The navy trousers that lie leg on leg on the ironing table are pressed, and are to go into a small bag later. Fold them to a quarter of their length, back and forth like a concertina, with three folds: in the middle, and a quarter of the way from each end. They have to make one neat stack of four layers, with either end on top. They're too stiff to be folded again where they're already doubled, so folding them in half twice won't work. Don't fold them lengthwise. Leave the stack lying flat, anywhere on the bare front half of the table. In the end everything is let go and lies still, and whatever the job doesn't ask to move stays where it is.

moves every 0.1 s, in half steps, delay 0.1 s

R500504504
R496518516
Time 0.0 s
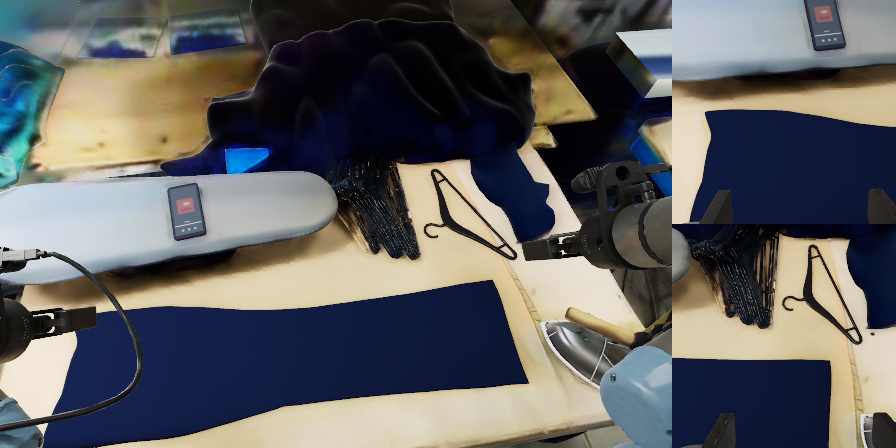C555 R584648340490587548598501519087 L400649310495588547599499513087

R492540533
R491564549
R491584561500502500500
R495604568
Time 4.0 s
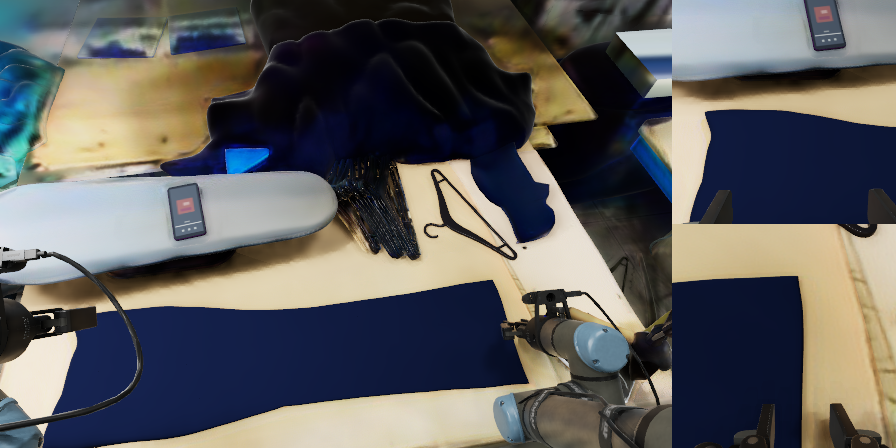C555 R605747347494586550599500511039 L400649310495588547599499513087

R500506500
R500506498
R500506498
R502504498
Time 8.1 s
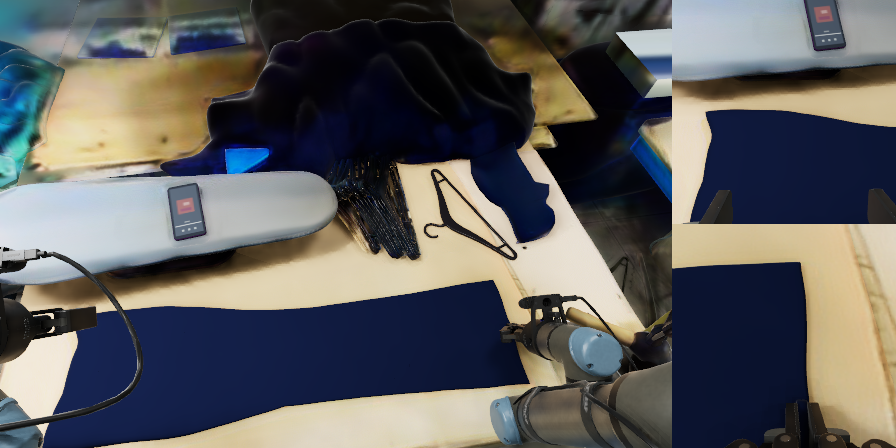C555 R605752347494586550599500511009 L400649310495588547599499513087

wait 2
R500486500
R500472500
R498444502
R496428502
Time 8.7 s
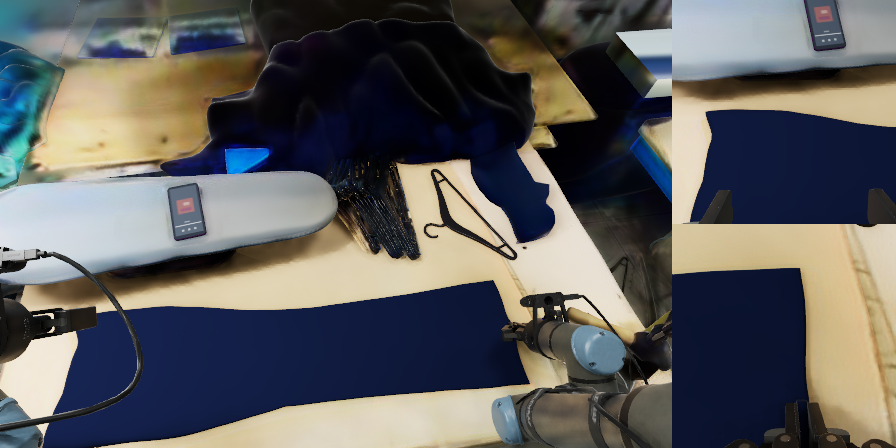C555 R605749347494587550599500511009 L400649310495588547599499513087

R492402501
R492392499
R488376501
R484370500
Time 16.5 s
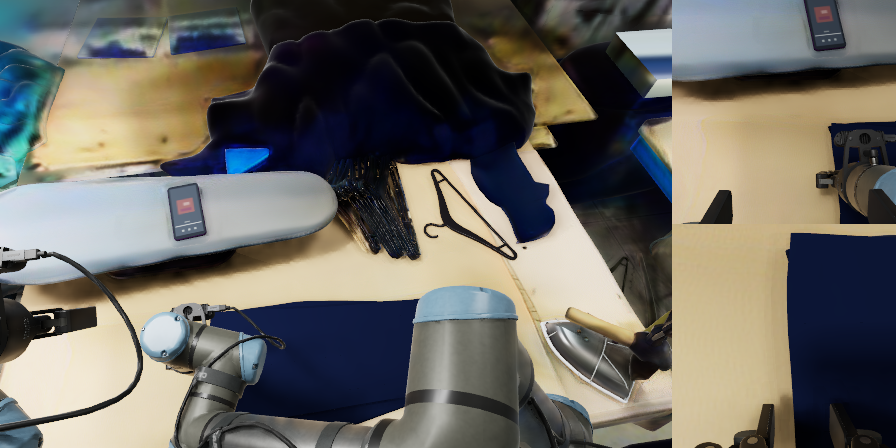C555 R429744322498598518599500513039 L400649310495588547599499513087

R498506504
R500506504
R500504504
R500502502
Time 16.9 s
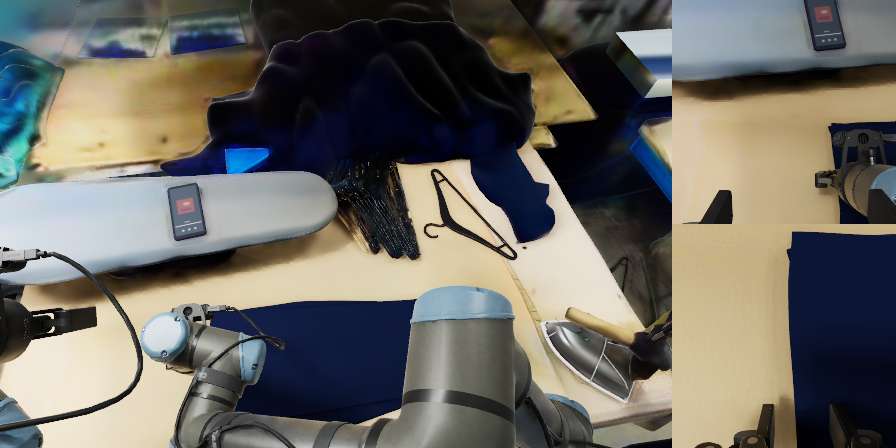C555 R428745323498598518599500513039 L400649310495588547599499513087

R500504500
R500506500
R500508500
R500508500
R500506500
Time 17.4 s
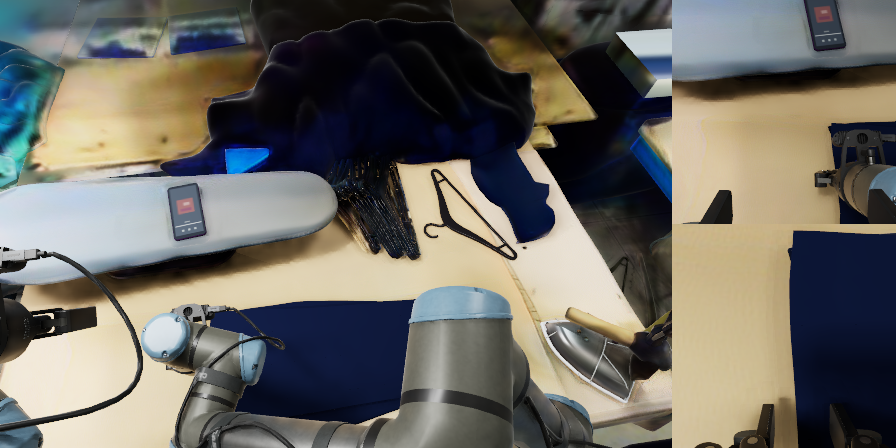C555 R428746323498598518599500513039 L400649310495588547599499513087

R502506500
R502506500
R502508500
R500508500
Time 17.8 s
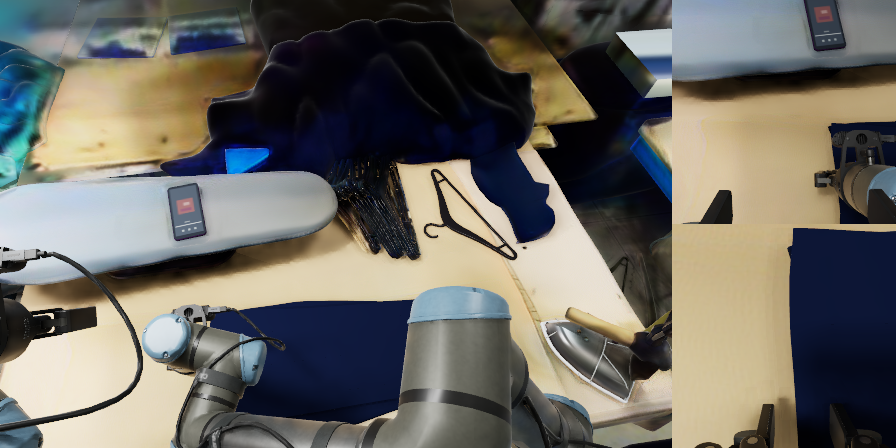C555 R428747323498598518599500513039 L400649310495588547599499513087

R500508500
R502506500
R502504500
R502506500
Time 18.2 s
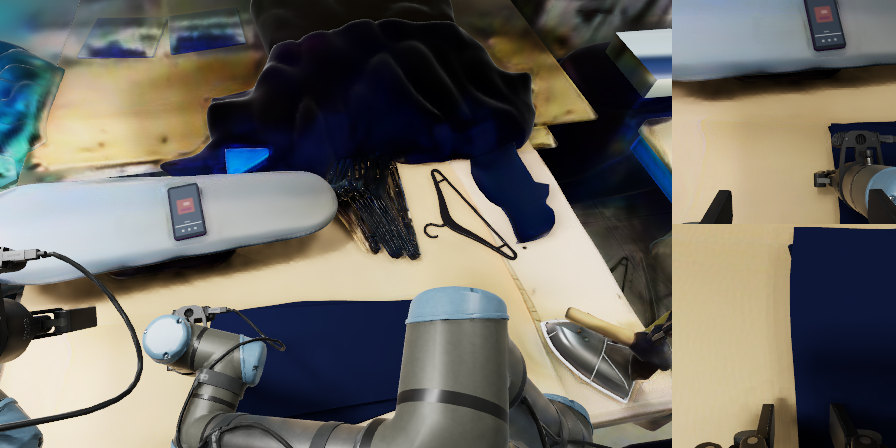C555 R428747323498598518599500513039 L400649310495588547599499513087

R500506500
R500508500
R502508500
R500500500
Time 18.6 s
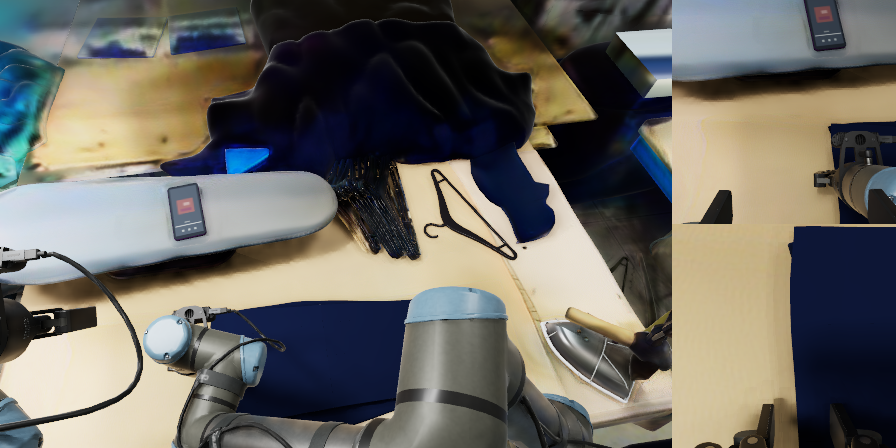C555 R428748323498598518599500513039 L400649310495588547599499513087

hold
hold
hold
hold
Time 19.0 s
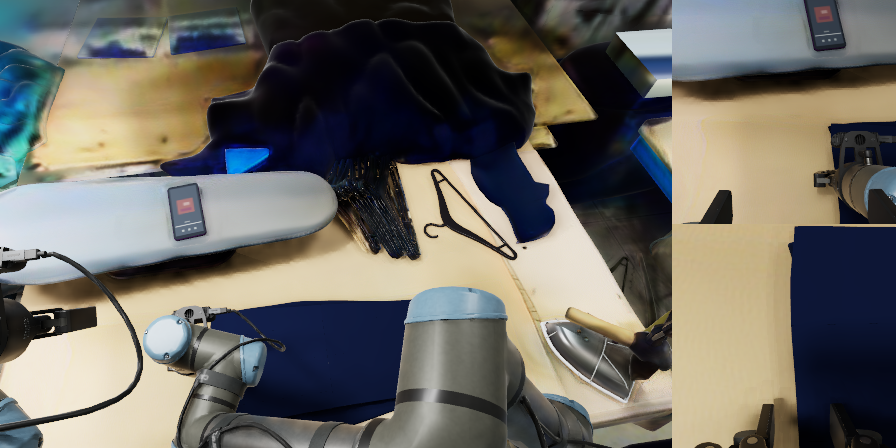C555 R428748323498598518599500513040 L400649310495588547599499513087

R500498500500500500460
R500498500500500500460
R500496500500500500462
R500498500500500500477
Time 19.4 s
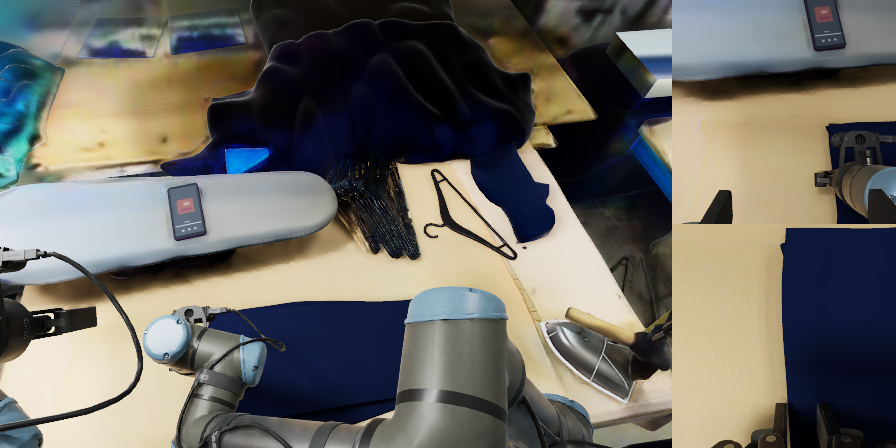C555 R428748323498598518599500513016 L400649310495588547599499513087

R500498500500500500491
R500498500500500500491
R500498500500500500491
hold
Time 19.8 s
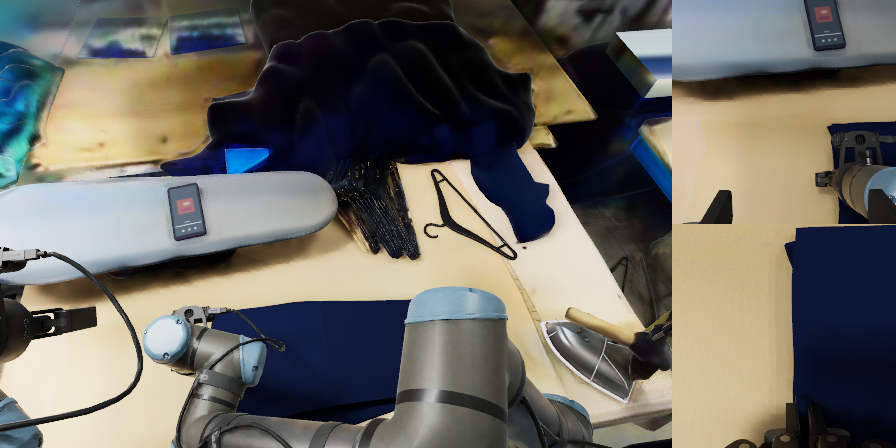C555 R428748323498598518599500513009 L400649310495588547599499513087

hold
hold
hold
hold
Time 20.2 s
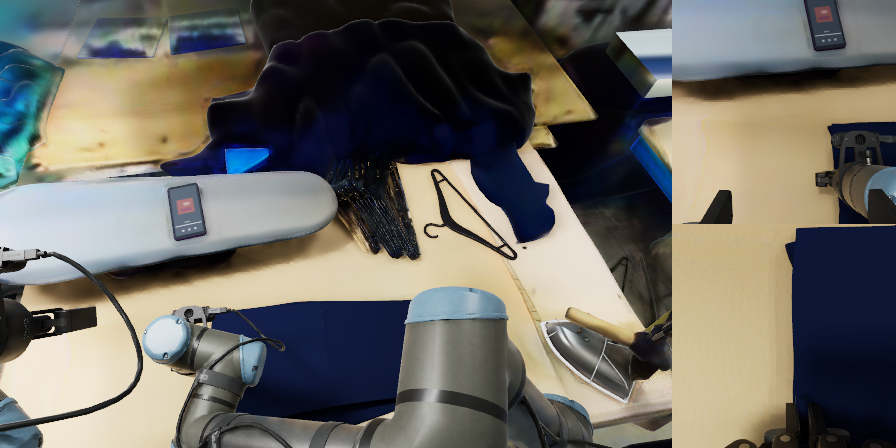C555 R428748323498598518599500513009 L400649310495588547599499513087

hold
hold
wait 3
R500488500
R502476500498500502491
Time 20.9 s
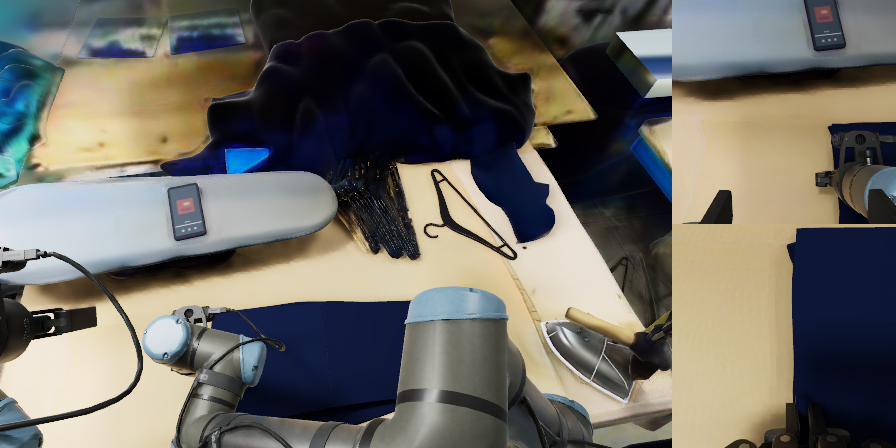C555 R428747323498598518599500513009 L400649310495588547599499513087

R504454500
R506442501
R510424503
R512414503
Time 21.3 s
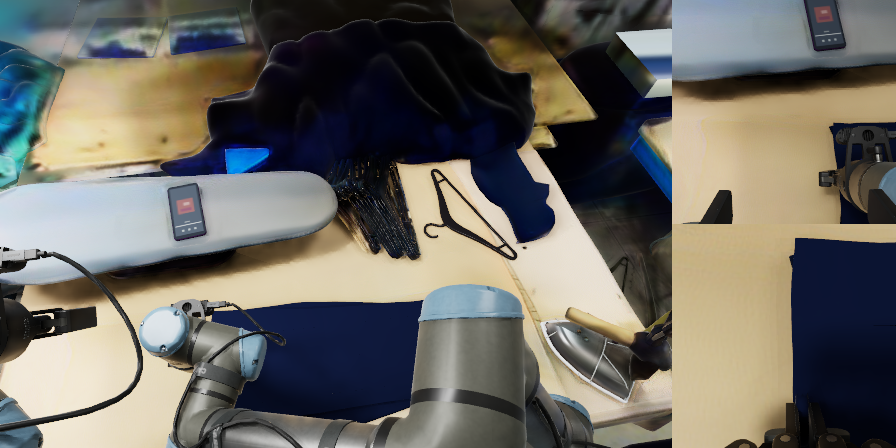C555 R429741323497599517599500513009 L400649310495588547599499513087

R520404504
R526402503
R536402504500500502491
R540404504500500504491
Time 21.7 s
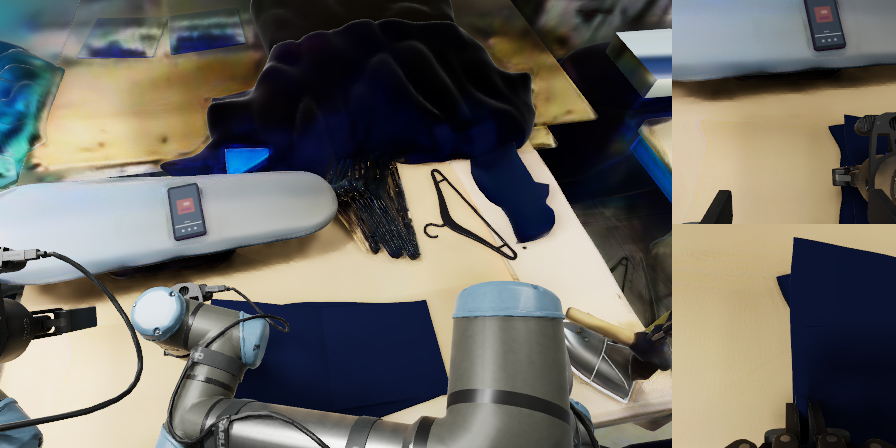C555 R433723323497599517599500513009 L400649310495588547599499513087

R548408507499500510491
R552412506498500514491
R556414506498498516491
R556414506498498516491
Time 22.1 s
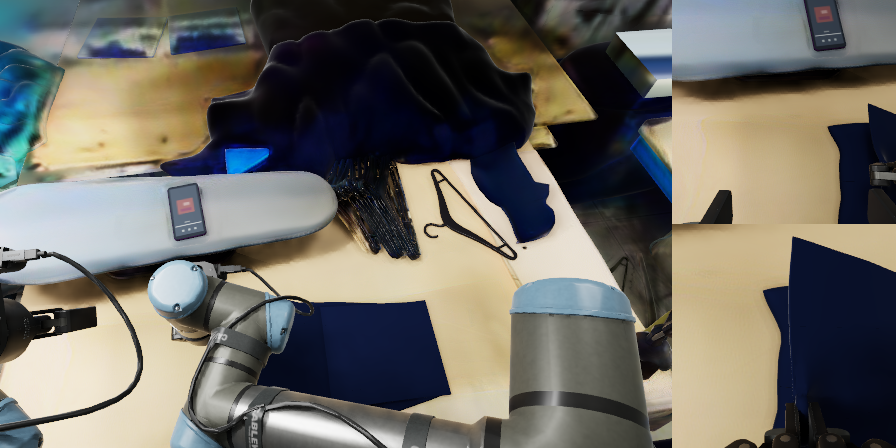C555 R441706324491598516599507513009 L400649310495588547599499513087

R561418509498500516491
R563420509498500516491
R570424508498500516491
R572428508498500516491
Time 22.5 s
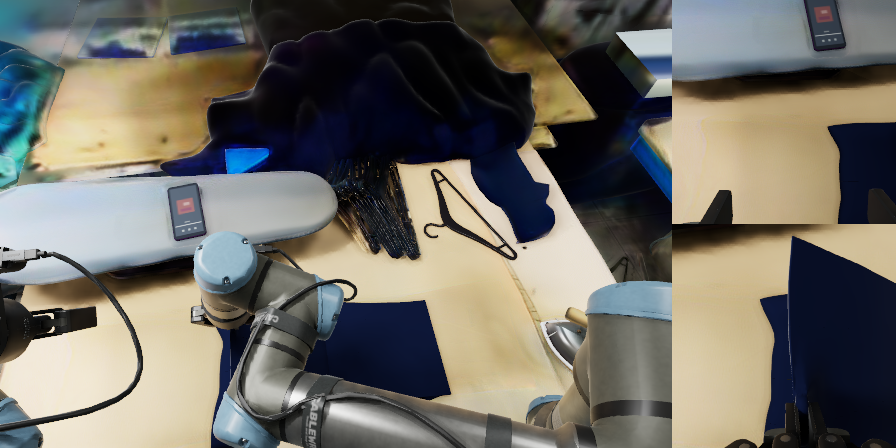C555 R452691326481597515598517514009 L400649310495588547599499513087

R580434509496500516491
R580438509496500516491
R582438509496498516491
R582438509498500516491
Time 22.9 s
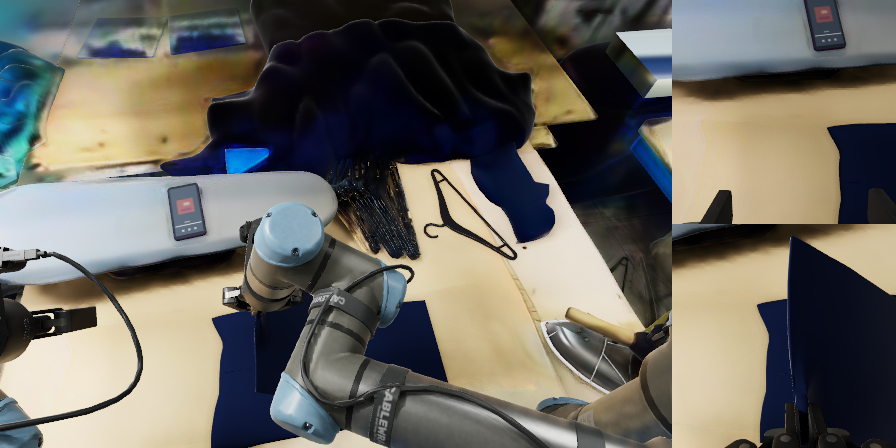C555 R466678327472595513596526514009 L400649310495588547599499513087

R582438509498500516491
R582440509498500516491
R582438509498500516491
R582440509498500516491
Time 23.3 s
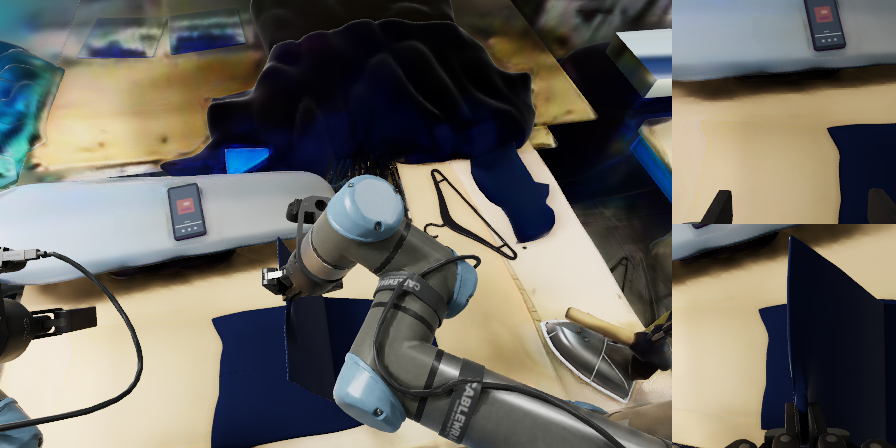C555 R480667329462592512592536513009 L400649310495588547599499513087

R584438509498500516491
R581440511496498516491
R581440511496498516491
R582440509496500516491
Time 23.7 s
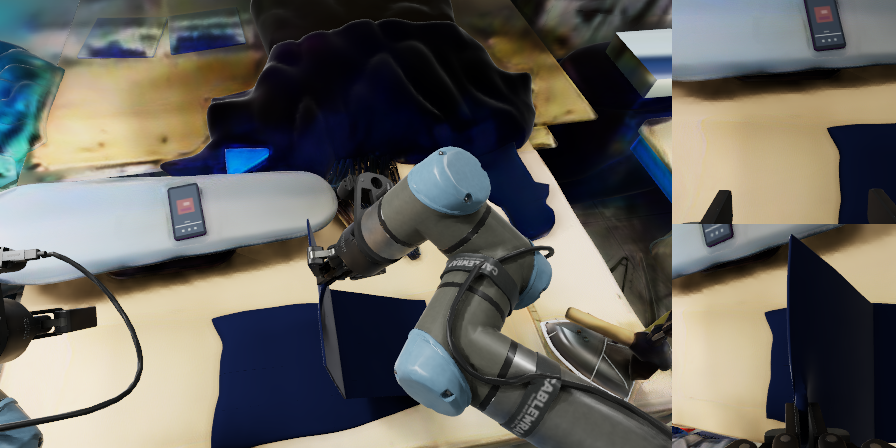C555 R495656330453588511588545513009 L400649310495588547599499513087

R582436509498500516491
R582436509498500516491
R581436511498500516491
R582438509498500516491
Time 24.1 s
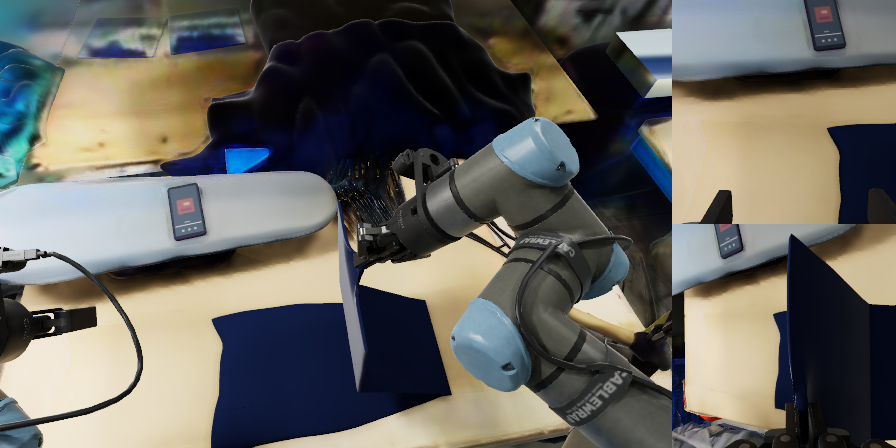C555 R510644332445583509583554512009 L400649310495588547599499513087

R578434508498500516491
R574430508498500516491
R563418509496500516491
R555412508496500516491
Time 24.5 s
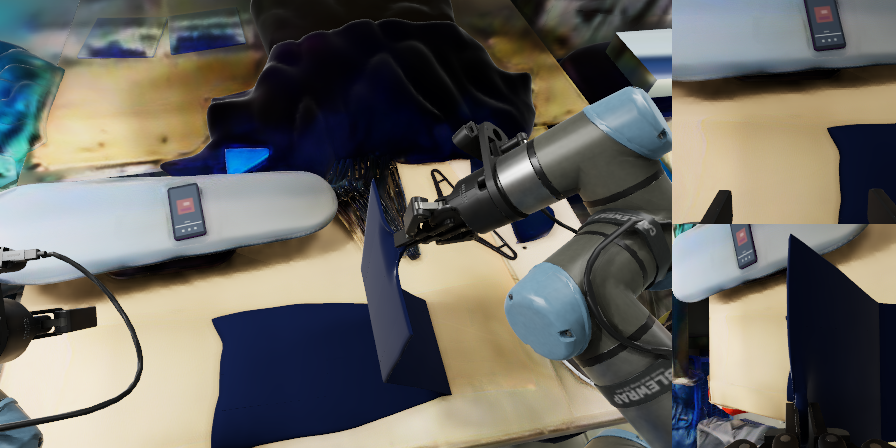C555 R524632333437577508577562512009 L400649310495588547599499513087

R538404506498498516491
R530404503498500516491
R518400502498500516491
R514398502496500516491
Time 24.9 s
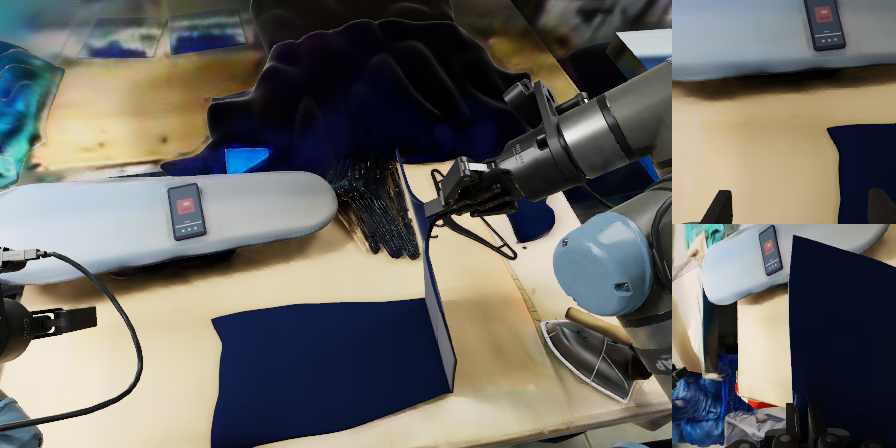C555 R531615334429571507571570511009 L400649310495588547599499513087

R508398503496498516491
R506396503496500516491
R504398502498500516491
R502396502498500516491
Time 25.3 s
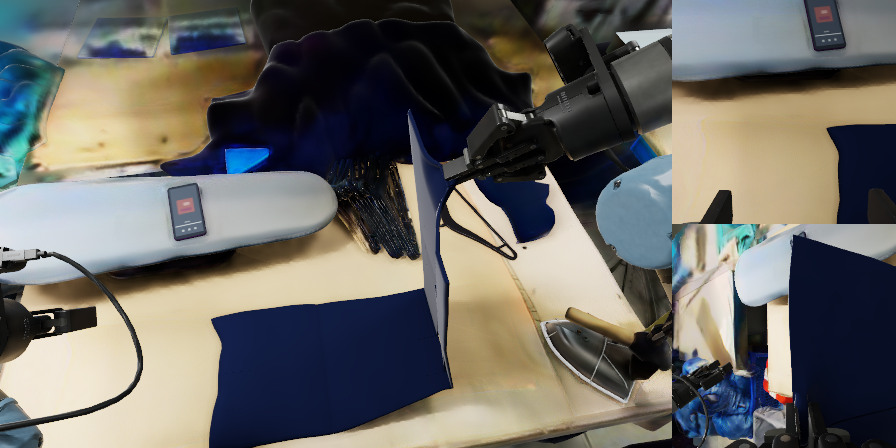C555 R533596334423563506564577510009 L400649310495588547599499513087

R500398502498500516491
R498396504496500516491
R498404502497500514491
R498408504497500514491
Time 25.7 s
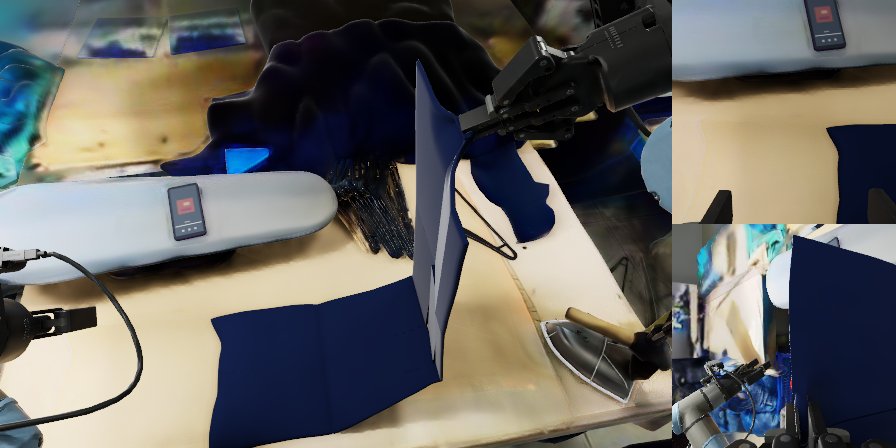C555 R533579334418556505557582509009 L400649310495588547599499513087

R498422502499500512491
R498428504499500512491
R498442502499500510491
R498450504497500508491
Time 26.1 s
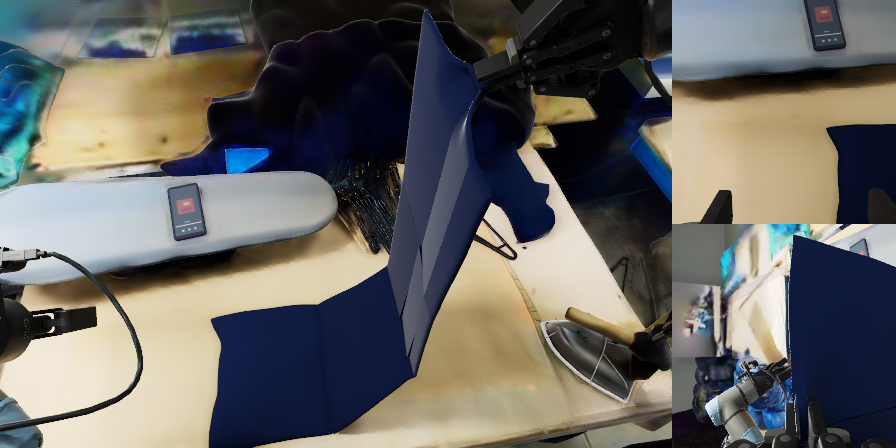C555 R532562334413549504549587508009 L400649310495588547599499513087

R498464504
R498472504498500504491
R500486504
R500494502
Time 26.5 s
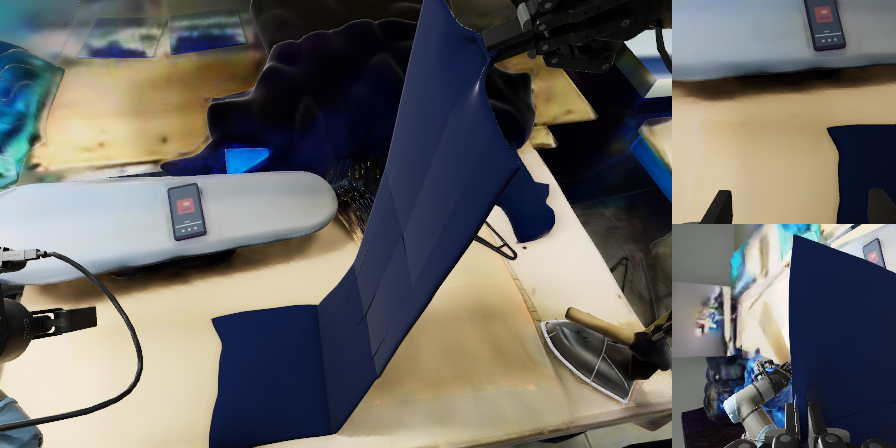C555 R532556334412546504547588507009 L400649310495588547599499513087

hold
hold
hold
hold
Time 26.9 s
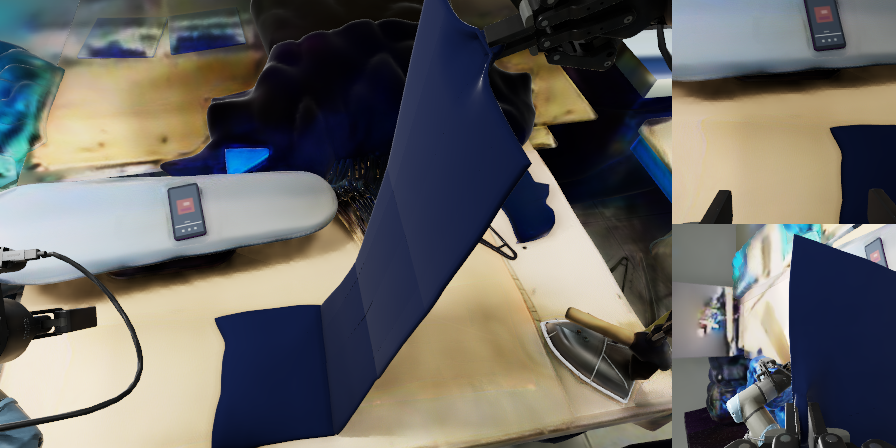C555 R532555334411546504546588507009 L400649310495588547599499513087

hold
hold
hold
hold
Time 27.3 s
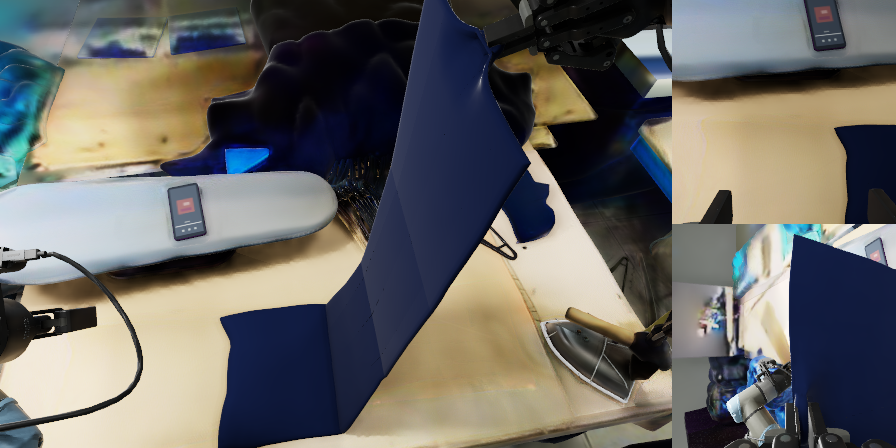C555 R532555334411546504546588507009 L400649310495588547599499513087

R488502503
R457502505500496496491
R411502506501496492491
R367494504501496488491
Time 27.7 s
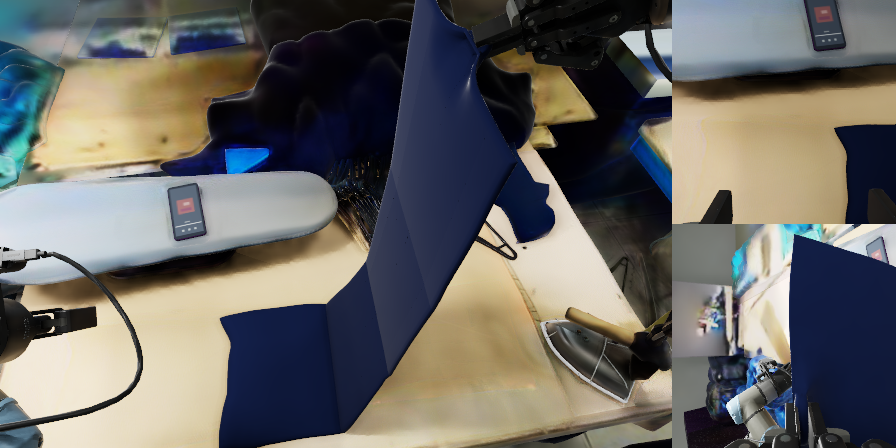C555 R528556334412547503547588507009 L400649310495588547599499513087

R331486496503498492491
R313476484
R308468467502500504491
R324462455499502508491
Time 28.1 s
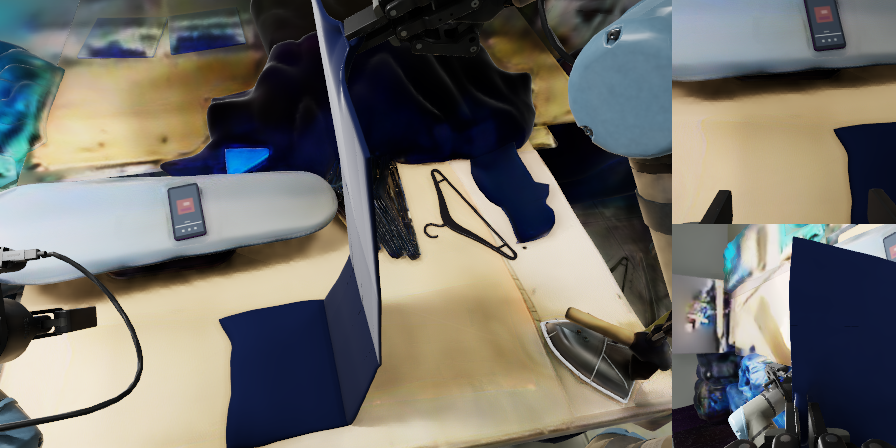C555 R498553333414550502550586509009 L400649310495588547599499513087

R356464452497502510491
R407474464497502506491
R458486483
R490494497
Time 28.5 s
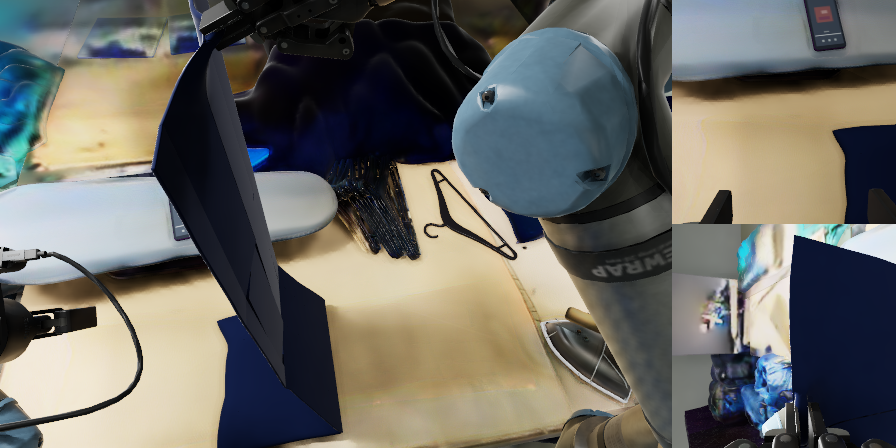C555 R474547326412547502547588508009 L400649310495588547599499513087

hold
hold
hold
hold
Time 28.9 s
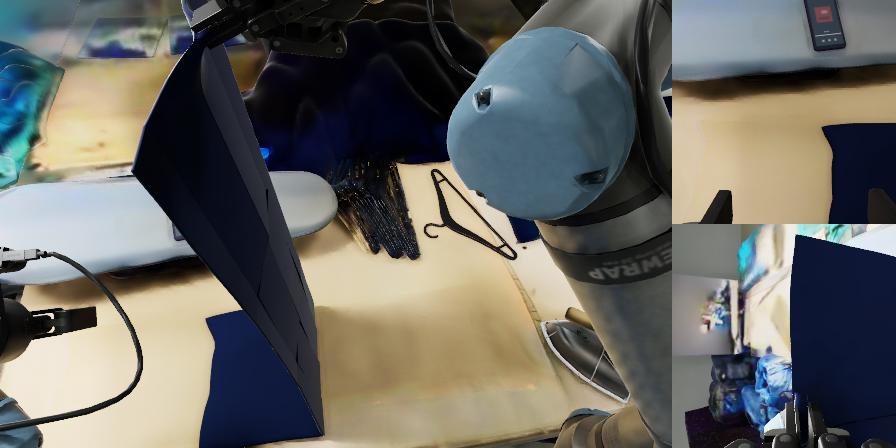C555 R474547326412547503547588508009 L400649310495588547599499513087

hold
hold
hold
R498508502
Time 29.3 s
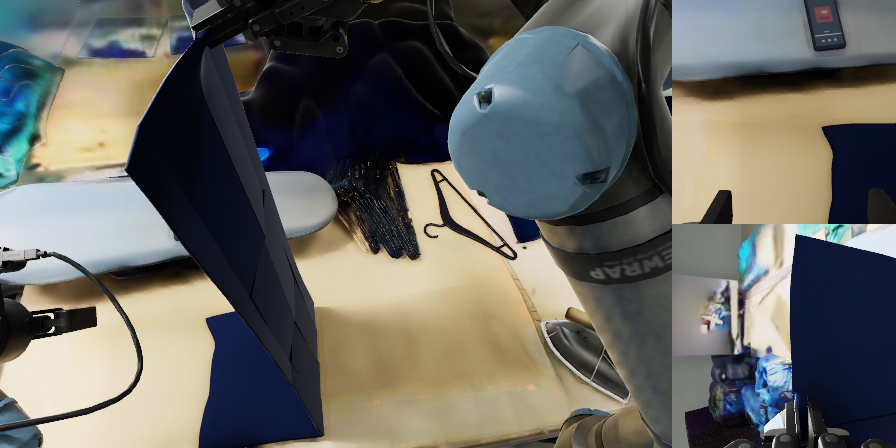C555 R474547326412547503547588508009 L400649310495588547599499513087

R493528505500502498491
R487558509501502494491
R483586510501502490491
R481616512502502486491
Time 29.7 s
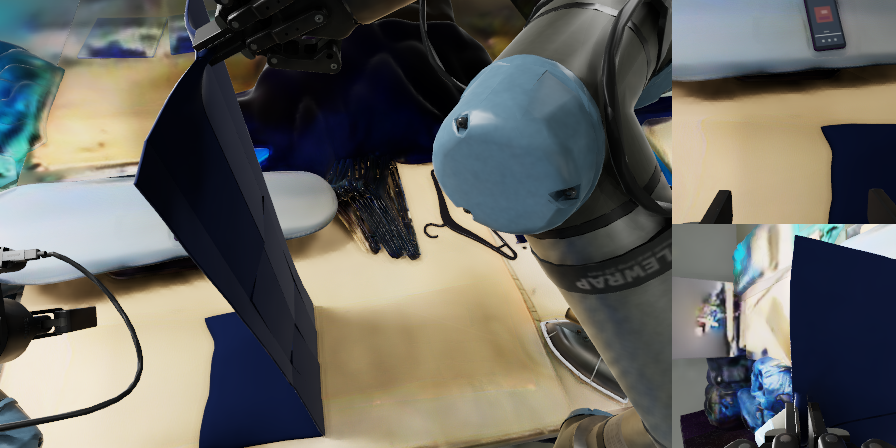C555 R473551327412548504548587507009 L400649310495588547599499513087

R483646512502504484491
R487664507502504484491
R496676500502502482491
R502686496502502480491
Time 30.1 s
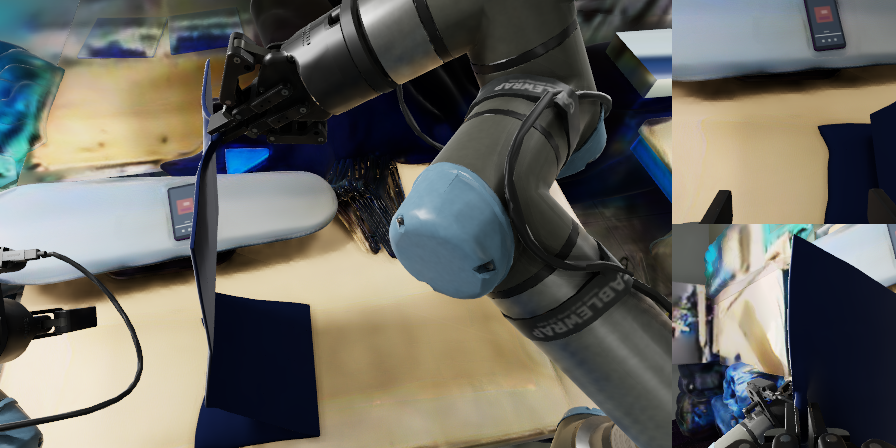C555 R469580329418557506557582507009 L400649310495588547599499513087

R511686489504502482491
R520680486504502484491
R526662483504502484491
R528640485503502486491
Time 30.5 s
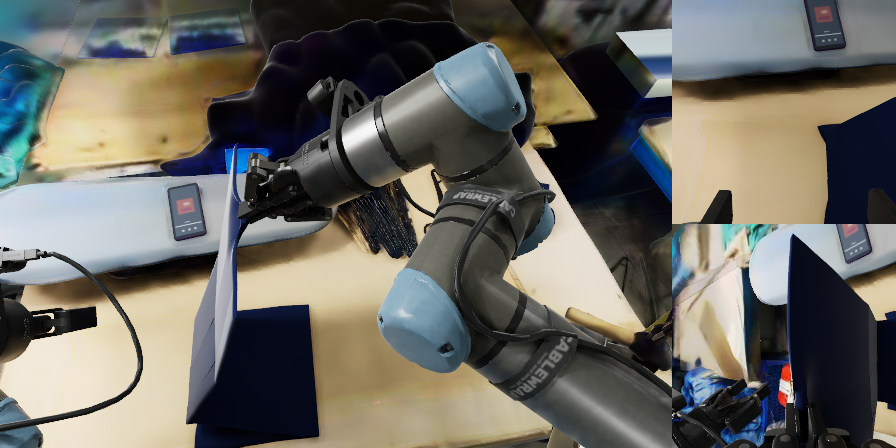C555 R471613328425566508566575508009 L400649310495588547599499513087

R524608484503500490491
R515568490
R507528493
R502506498
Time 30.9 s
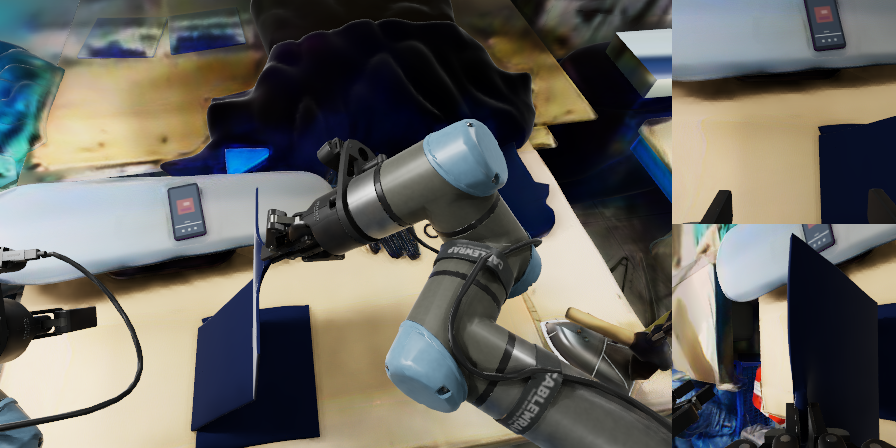C555 R475631326429570509570571508009 L400649310495588547599499513087

hold
hold
hold
hold
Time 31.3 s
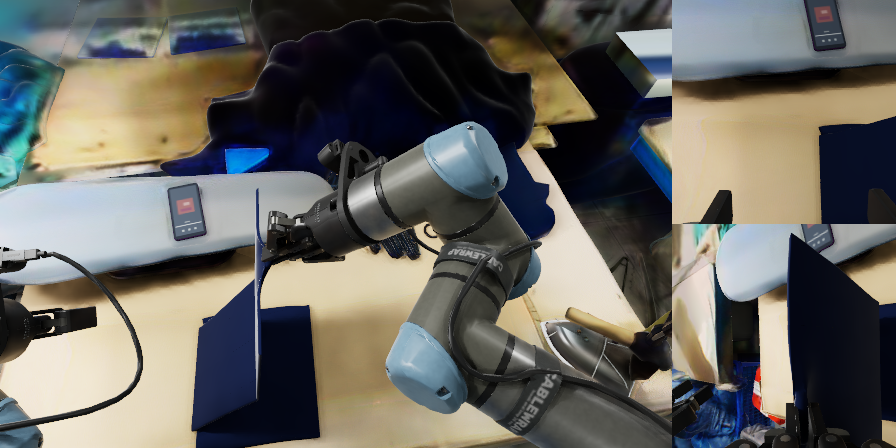C555 R475631326429570509570571509009 L400649310495588547599499513087

R480530502499500494491
R427606504498502480491
R369700500500502464491
R343764485503502456491
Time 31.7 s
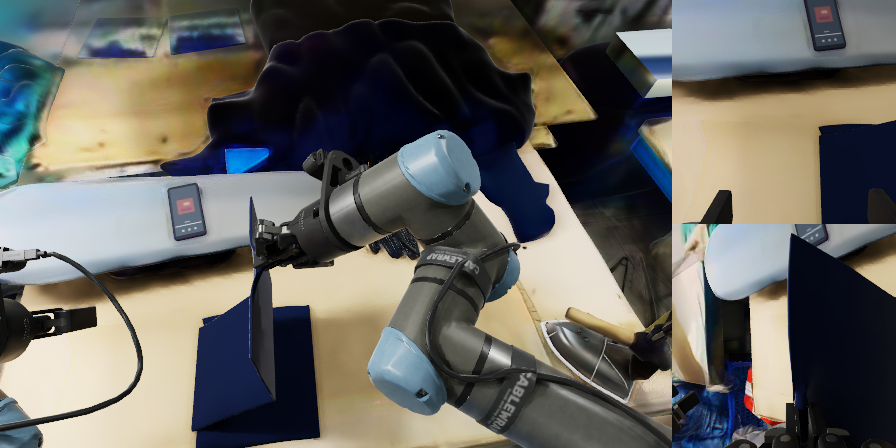C555 R468642326434574509575566508009 L400649310495588547599499513087

R397682483503500470491
R420662475505500474491
R450610479506500483491
R458594481505500487491
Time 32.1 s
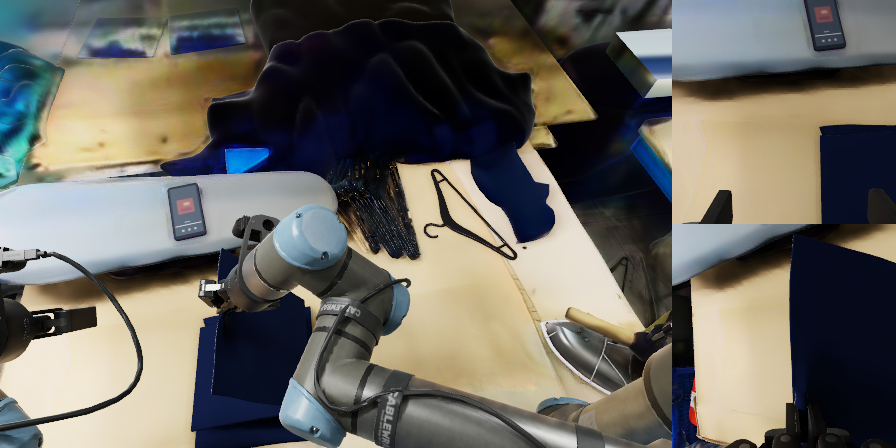C555 R449676323450586511586549509009 L400649310495588547599499513087

R490526495
hold
hold
hold
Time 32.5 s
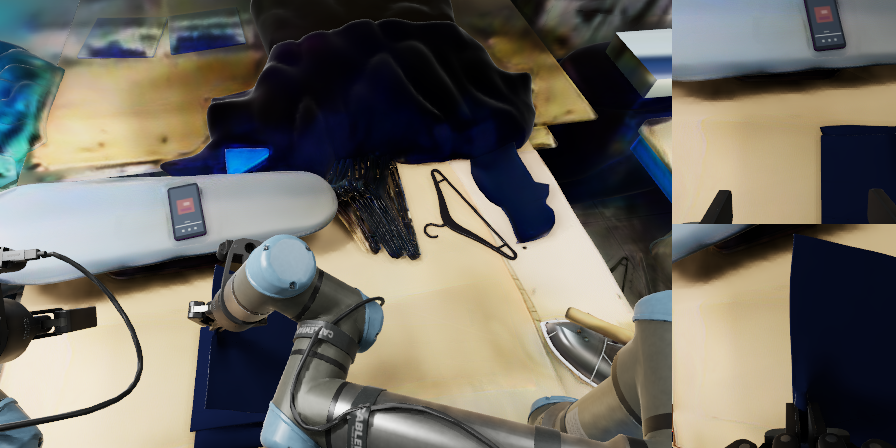C555 R446683321453587513588546510009 L400649310495588547599499513087

hold
R490514501498500496491
R466552502499500490491
R435608505500500482491
R411662502503500476491
R403698500503500470491
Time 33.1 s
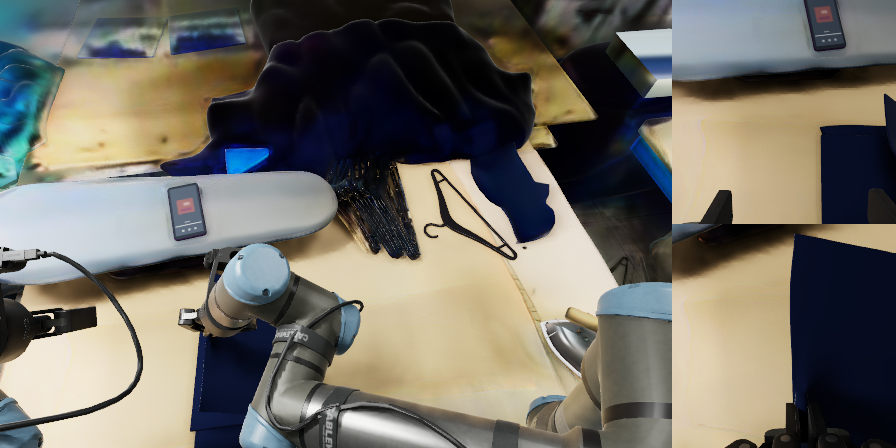C555 R439695322459590512591540510009 L400649310495588547599499513087

R410716492503500468491
R427708488503500470491
R447678486505500476491
R467620490504500484491
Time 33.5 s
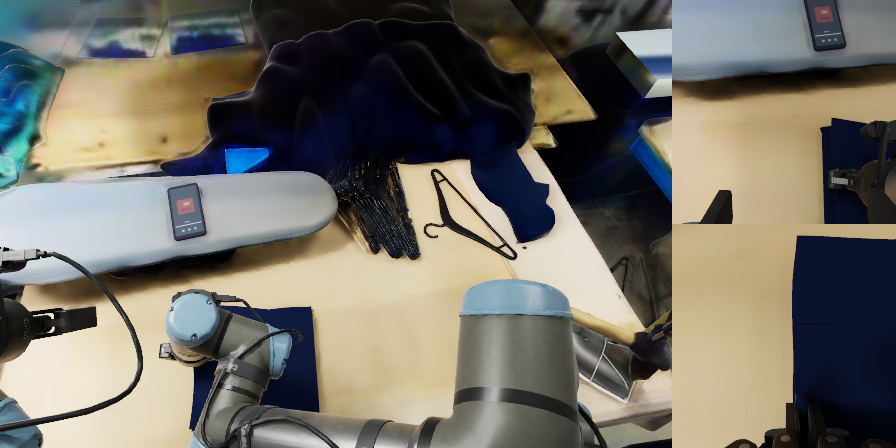C555 R425728321475596514597524510009 L400649310495588547599499513087

R487556495501500492491
R496516500
R500502498
hold
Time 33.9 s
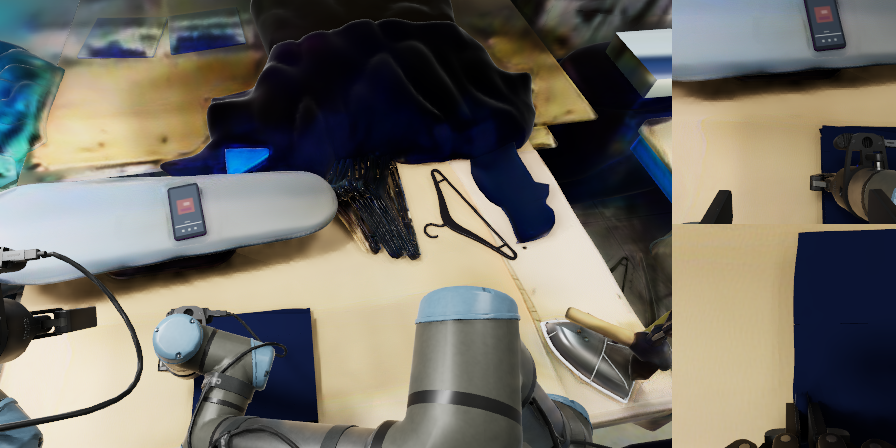C555 R421742320482597515598517511009 L400649310495588547599499513087

hold
hold
R498498500500500500540
R498492500500500500540
R500476500500500500540
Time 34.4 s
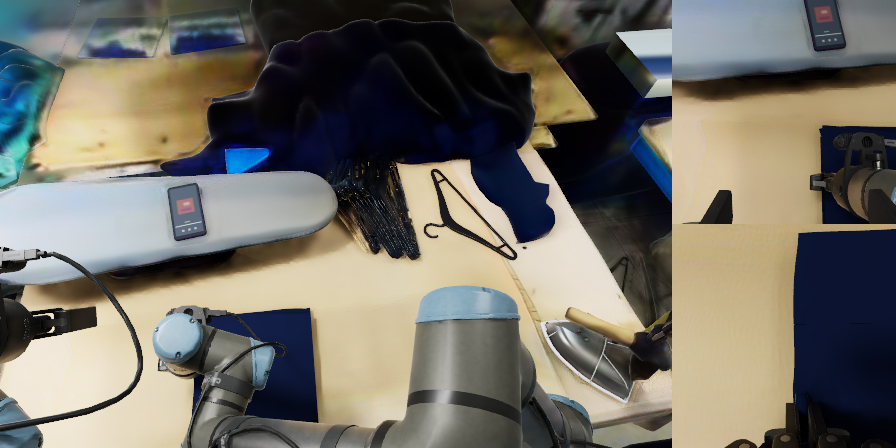C555 R421742320482597515598517511009 L400649310495588547599499513087

R500464500500500500540
R504432500500500502540
R506416501500500502540
R524390503502500504530
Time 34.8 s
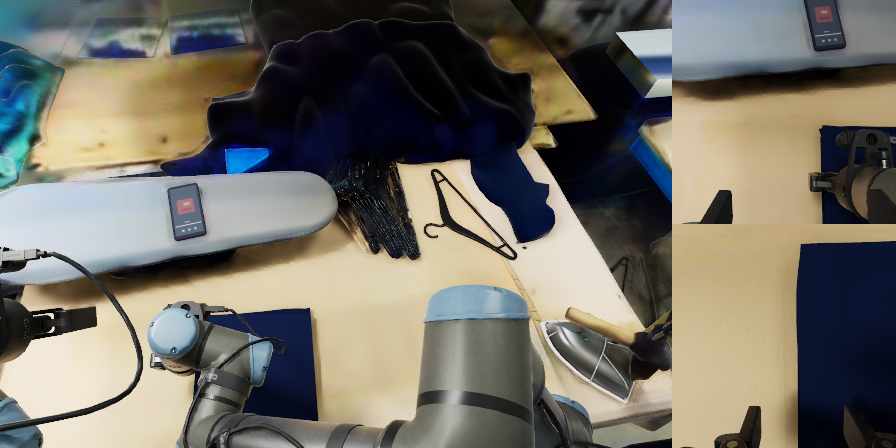C555 R421735320482597515598517510063 L400649310495588547599499513087

R538384506501500506518
R563382509499500508506
R577392510499500510500
R595404510499500510500
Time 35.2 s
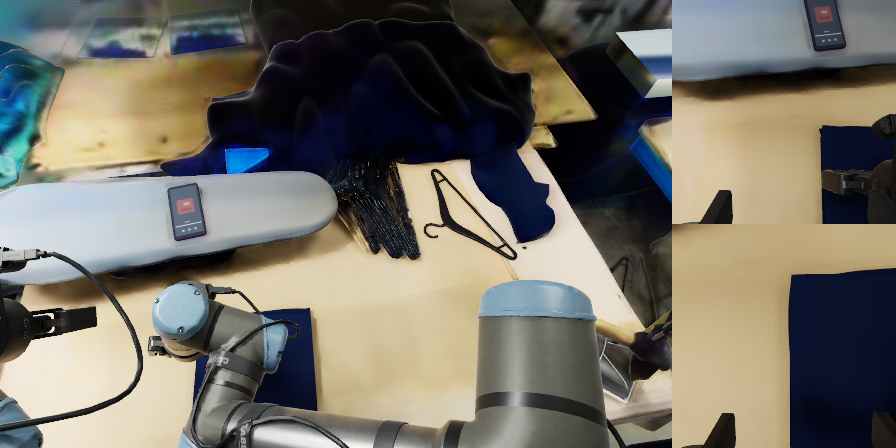C555 R429715321478596515597520510087 L400649310495588547599499513087

R601410511499500512500
R607416512498500514500
R609420512498500514500
R607426512498500514500
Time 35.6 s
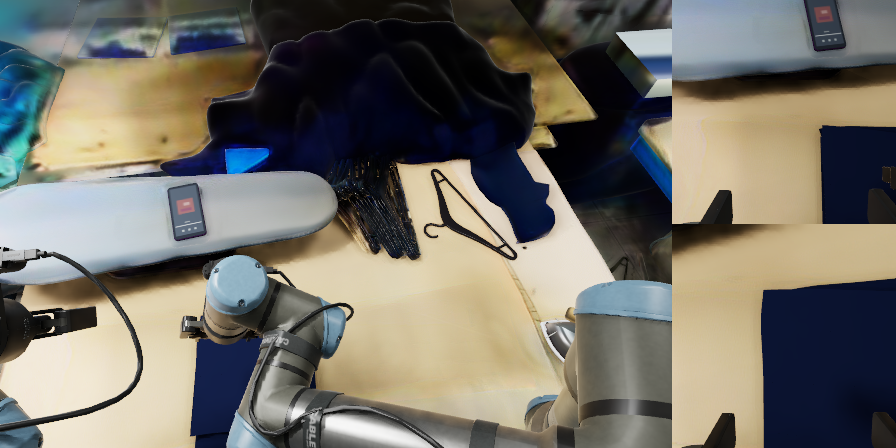C555 R447700322471595514596528510087 L400649310495588547599499513087

R605426513499500512500
R593436512499498510500
R582444509499498508500
R556462506499500506500
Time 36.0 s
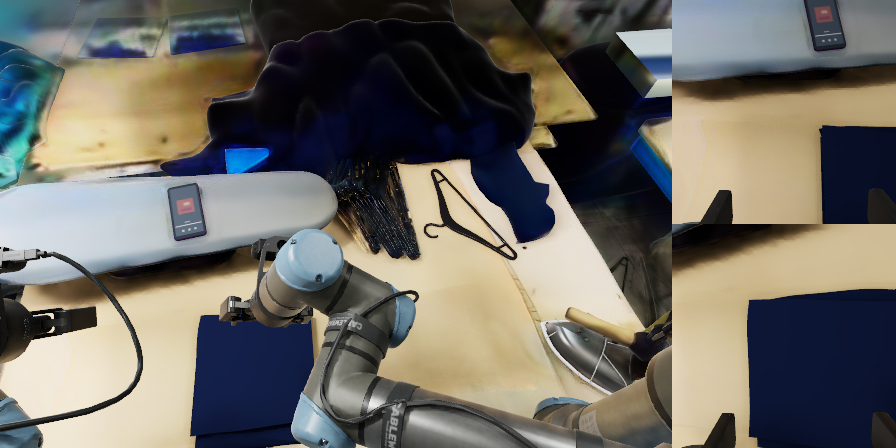C555 R465687325464592513593535510087 L400649310495588547599499513087

R542470505499500506500
R520486502
R512494501
hold
